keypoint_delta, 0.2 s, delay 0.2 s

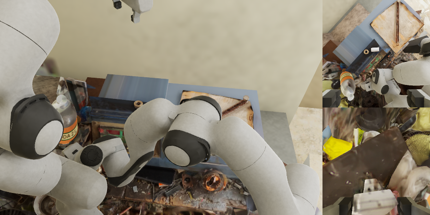R -329 1023 634, -38 86 34, -66 -51 56, 51. L -93 373 715, 0 100 0, 58 0 -81, 78. Camera 1090, 0 72 69, 100 0 0

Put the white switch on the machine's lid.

R503496501500499500505506495 L500500500502500496497500504
